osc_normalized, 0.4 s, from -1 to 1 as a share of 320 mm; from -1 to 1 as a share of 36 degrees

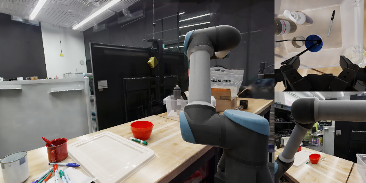R 440 -582 267, 10 4 -99, -95 -30 -11, 85. Camera -100 543 361, 76 -64 -10, -64 -76 -4

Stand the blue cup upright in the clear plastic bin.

[0.000, 0.001, 0.001, 0.000, 0.000, 0.000, -1.00]
